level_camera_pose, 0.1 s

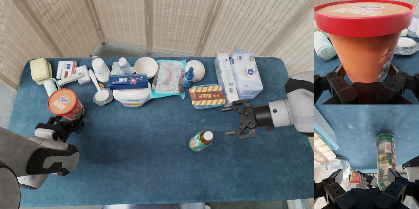R 282 694 192, -83 56 -1, 3 2 -100, 85. L -366 798 252, 11 45 88, 99 -3 -11, 81. Camera 841, 2 94 35, 100 -2 0
R570674298417556499503502400085 L408699313511545588599497489081

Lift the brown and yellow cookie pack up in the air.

R571670300426567497505502400085 L415697308524543587597500474061
